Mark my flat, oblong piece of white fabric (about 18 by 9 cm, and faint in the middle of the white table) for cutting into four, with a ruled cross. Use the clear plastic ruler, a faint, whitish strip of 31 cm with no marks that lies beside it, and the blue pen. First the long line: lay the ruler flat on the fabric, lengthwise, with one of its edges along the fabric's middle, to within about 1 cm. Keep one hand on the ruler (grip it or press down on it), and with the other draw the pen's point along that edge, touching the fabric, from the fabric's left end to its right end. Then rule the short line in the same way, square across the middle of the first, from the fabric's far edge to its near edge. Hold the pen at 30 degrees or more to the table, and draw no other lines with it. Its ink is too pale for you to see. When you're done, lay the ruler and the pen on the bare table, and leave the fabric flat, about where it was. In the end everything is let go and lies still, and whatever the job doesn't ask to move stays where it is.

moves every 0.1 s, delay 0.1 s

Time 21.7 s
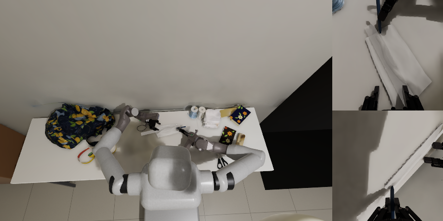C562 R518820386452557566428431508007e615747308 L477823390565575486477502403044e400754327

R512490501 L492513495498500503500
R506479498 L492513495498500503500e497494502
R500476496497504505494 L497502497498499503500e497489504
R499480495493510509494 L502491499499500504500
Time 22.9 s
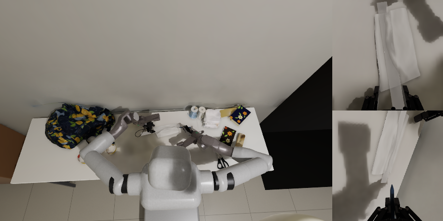C562 R524808381458564565462423551007e620743301 L468819384547588504511499401044e386746318

R499496496494507506494 L493507494500492504500
R498495496495506506494 L493508492500493505500
R498496497497504504494 L496505494499496503500
R499497498497504504494 L499505497
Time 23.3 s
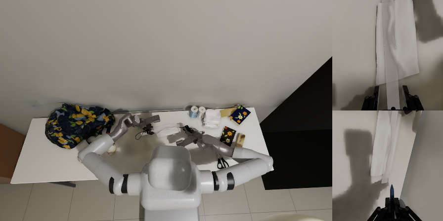C562 R525807380459566563472425560007e620743300 L466821382542591508520500402044e385746316

R498496497496505505494 L499507499
R499496497496505505494 L499508499
R499496496497505505494 L500509499
R499497497497505504494 L500508500
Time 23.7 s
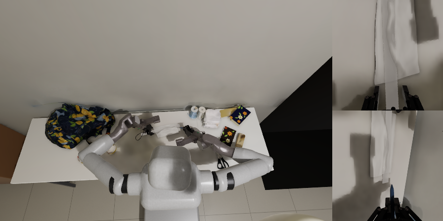C562 R525806379460567562482427566007e620743300 L465823382542590509521500402044e385747316

R498498498498502502494 L500506499
R497497499 L500503499
R497498499 L500502499
R497498499
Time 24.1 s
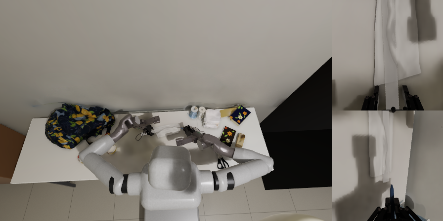C562 R525806379460567562485428568007e620743299 L465824382542591509521500402044e385747316

R498498500
R498499500
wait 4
L500501500500500500494
L500501500500500500494
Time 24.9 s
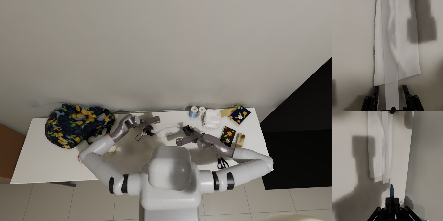C562 R525806379460567562485428568007e620743299 L466825382542591509521500402042e385747316

L500500499500500500488
L500500499500500500488
L500500499500500500488
L500500499500500500488
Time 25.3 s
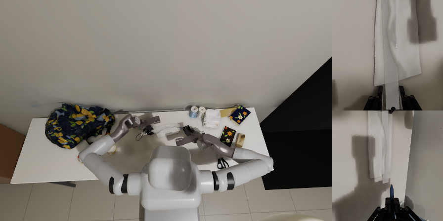C562 R525806379460567562485428568007e620743299 L466825382542591509521500402026e385747316

L500500500500500500488
L500499500500500500488
L500499501500500500494
L500499501500500500494
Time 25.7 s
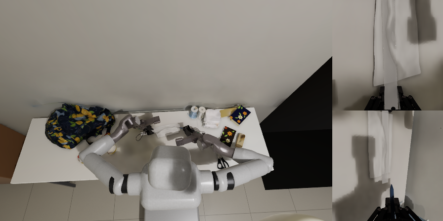C562 R525806379460567562485428568007e620744299 L466825382541591509521500402023e385747316

L500499500500500500494
L500499501500500500504
R499500500496505505494 L504493499500497499500
R498500500491510509494 L507486497500494499500
R498500500489512510494 L512486496499489498500
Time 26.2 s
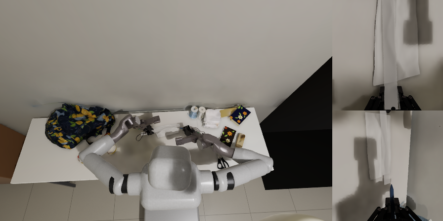C562 R524806378459568560495432573007e620745299 L467822381541590510525499403024e385749315

R497500501490513510494 L514490495499484496500
R498500501490513510494 L515494493498482496500
R497500500489512510494 L515496491498482496500
R498500501489512510494 L515496493498483495500
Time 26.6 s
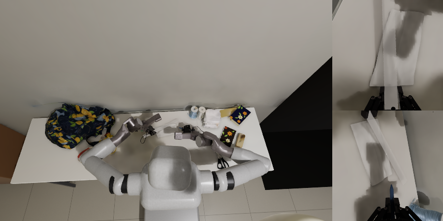C562 R523806378459571557519445582007e618748299 L471819380541589519550495413024e387755311

R498500501490512510494 L515498492498483495500
R498501501490513510494 L514498493498482495500
R498501501489513510494 L515498492497482495500
R498501500489512510494 L511499496498482497500
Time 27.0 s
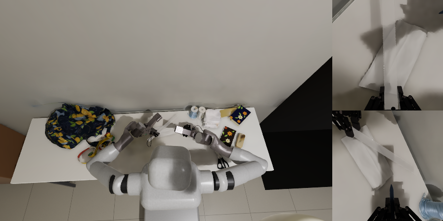C562 R522806378458573554541463583007e616753298 L476818377541587527570488430024e392766305

R498501501490512510494 L513499494498482496500
R498501500489513510494 L513500493498482496500
R498501500489513510494 L514500493498482495500e514515492
R497501501490512511494 L514500494498482495500e506505499
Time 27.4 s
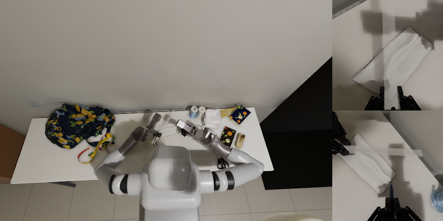C562 R521806379457575550560483578007e613759296 L481818375537586534586482452024e399775300

R497501500489512511494 L510500494498482497500
R498501500489513510494e492511496 L512499494498482496500
R497501500489513510494e493509497 L514501492497483496500e515510498
R498501501489512510494 L513502493497482496500e514509500
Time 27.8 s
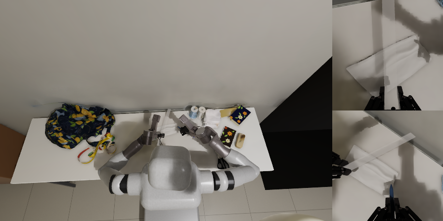C562 R519806378454575547575505566007e608766294 L484818373531586541595477478024e404779299

R498500501489512510494 L512501494498482496500
R498501500489513511494 L513501493498483496500
R497501500490512510494e496505496 L513502493498484496500
R499502499494507506494e505495502 L509502495498490497500
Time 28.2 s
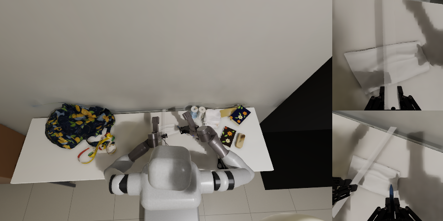C562 R518806378450574544583527549007e604771292 L490819370525586545595470505024e408780301

R501500501496505504494 L501501500500493501500e486477531
R500500501495506505494 L502503500500491500500e489477531
R499500501494507506494 L503503500500492500500
R499500500495506505494e504496503 L503502499499493499500
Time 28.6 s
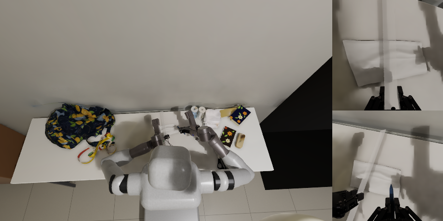C562 R518806378448574543584535541007e604771292 L491820369521586546594469517024e405773311

R498500501493508507494e504495503 L501501501500496500500
R499500501491511508494 L499500502
R498500502490512510494 Le496488511
R497500500489512511494 Le495486513
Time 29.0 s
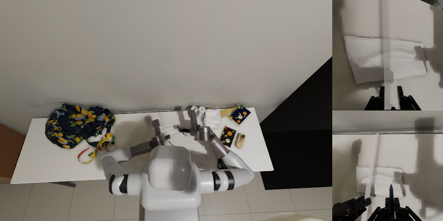C562 R516806378445572542583550523007e604771291 L492821369519586546593468520024e405770316

R500501501493507506494 L498498503
L499499502
hold
hold
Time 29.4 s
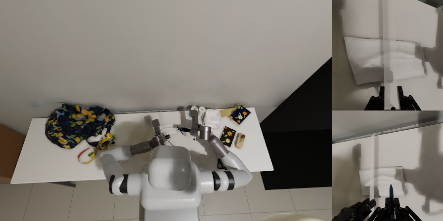C562 R516806378444572541582555515007e602773290 L492820370519586547593469520024e404767318

hold
hold
hold
hold
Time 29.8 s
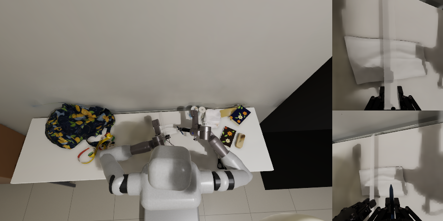C562 R516807378444572541582556515007e602773290 L491820370519586547593469520024e404767318

hold
R496500501498503502494 L499504501
R493501502496506504494 L499507503
R492502503495507505494 L498508502
R492503503494507506494 L499507500e498492507
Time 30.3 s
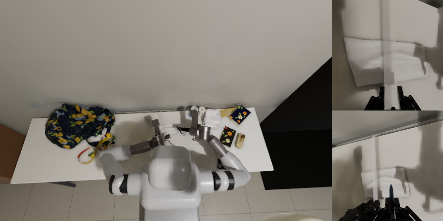C562 R514807379443571541580560507007e600775290 L491822371519586547593468520024e404766319

R492503502494506506494 L500505498500500500514e498489509
R492503502494506505494 L499500501501500501509
R492503502494507505494 L500499500500500501506
R492503503495507505494 L499500499
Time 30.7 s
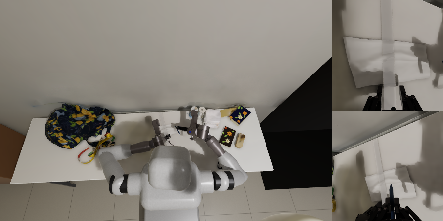C562 R511807380441570541575566495007e596778291 L491823371519586548593469520033e403763321

R493503503494507505494 L500492499e498488510
R492504502494507506494 L500485500e497483513
R492503502494507506494 L498484509504507502511
R492504501494506506494 L496489514507513503511
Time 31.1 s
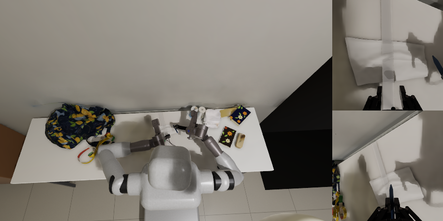C562 R507808382439568541568572482007e592780290 L491819372520586548594469516037e402759324

R492503502494506505494 L493494516508515504507
R492504502494507505494 L493497516507515504500e486481502
R492503502494507505494 L493499516507515504500e487481502
R493504502494507505494 L491499517508515505500
